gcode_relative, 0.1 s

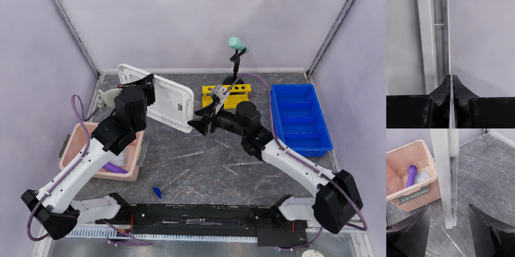R 282 19 288, 43 90 -6, 88 -43 -20, 49. L 352 159 409, 98 15 -14, 15 -7 99, 2. Camera -154 -13 967, 50 4 -87, 3 -100 -4

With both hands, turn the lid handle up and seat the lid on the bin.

T1 G91 G1 X1.4 Y2.1 Z-0.4 A0.1 B-0.1 C0.2 S50.0
T2 G91 G1 X0.0 Y0.3 Z0.0 A0.0 B0.0 C0.2 S0.0
